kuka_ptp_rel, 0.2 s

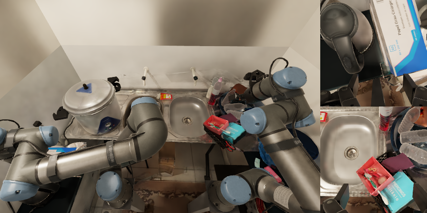R joints -72 -54 -112 -76 83 15, 378 -357 411, 48 2 -88, 0 -100 -2, 88. L joints 19 -54 -122 -83 83 32, 65 631 293, 6 22 -97, 97 -26 0, 64. Camera -129 42 951, 65 3 -76, 3 -100 -1

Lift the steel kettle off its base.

L: PTP_REL {A1 1.62, A2 -6.24, A3 -0.20, A4 6.54, A5 1.18, A6 -5.12}
